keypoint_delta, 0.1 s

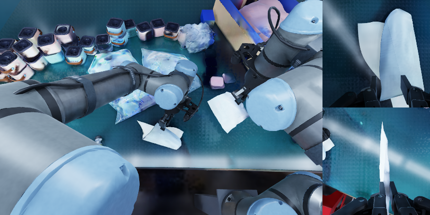R 274 500 276, 0 100 -1, 89 1 45, 8. L 16 712 261, -22 92 -34, -49 -40 -77, 37. Camera 747, 0 90 44, 100 0 0

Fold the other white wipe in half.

R500500500508501504493500496 L495452505505503504500498498
